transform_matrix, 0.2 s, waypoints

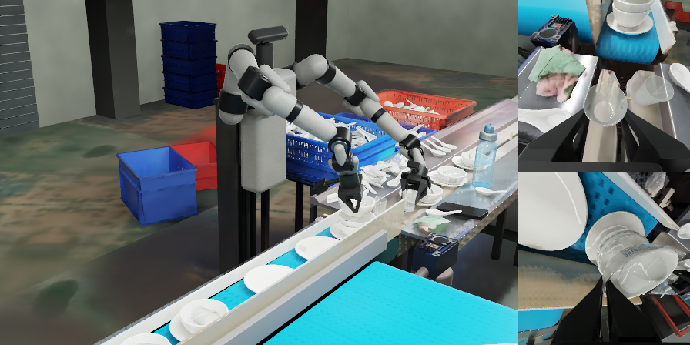R 449 -102 123, 9 29 -95, -40 89 23, 5. L 474 257 38, 9 -79 -61, -99 -12 0, 45. Base. Camera 1206 -1576 835, -57 75 -34, 80 61 0
right matrix: -0.913 -0.398 0.091 0.449 -0.358 0.888 0.290 -0.102 -0.197 0.232 -0.953 0.123; gripper: 0.005
left matrix: 0.078 -0.992 0.095 0.474 -0.607 -0.123 -0.785 0.257 0.791 0.004 -0.612 0.038; gripper: 0.045
base: 0.000 0.000 0.000

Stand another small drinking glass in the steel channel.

right matrix: -0.913 -0.400 0.081 0.449 -0.364 0.886 0.287 -0.102 -0.186 0.233 -0.955 0.101; gripper: 0.000
left matrix: 0.078 -0.992 0.095 0.477 -0.607 -0.123 -0.785 0.256 0.791 0.004 -0.612 0.022; gripper: 0.043
